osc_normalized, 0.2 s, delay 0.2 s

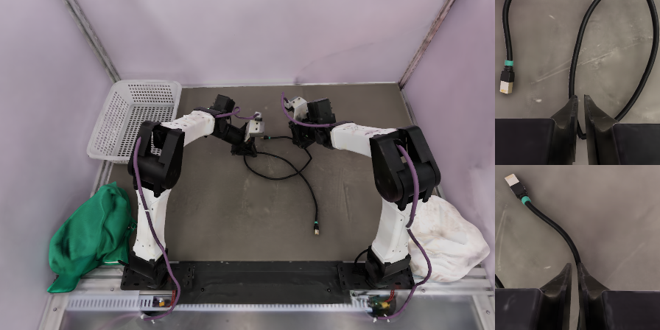R 450 -121 43, 56 42 -72, 59 -81 0, 6. L 398 23 42, -10 -81 -58, -99 10 3, 6. Camera -112 20 855, 49 3 -87, 0 -100 -3

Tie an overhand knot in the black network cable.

[-0.095, 0.004, -0.006, 0.004, 0.006, 0.128, 1.00, 0.006, -0.001, 0.003, -0.001, -0.001, -0.027, 1.00]
